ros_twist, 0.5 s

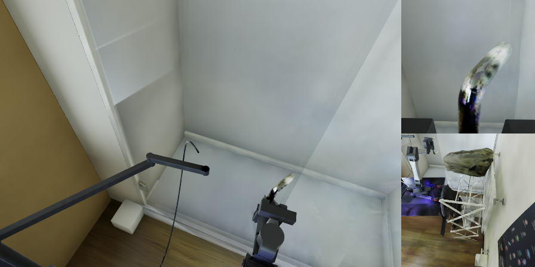R 551 -216 244, 95 -30 -3, -30 -95 -9, 18. Camera 168 6 1010, 66 -1 -76, -1 -100 1

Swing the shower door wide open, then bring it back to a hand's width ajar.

twist: {linear: {x: 0.000, y: 0.001, z: 0.000}, angular: {x: 0.00, y: 0.01, z: -0.01}}
gripper: {position: 0.044}
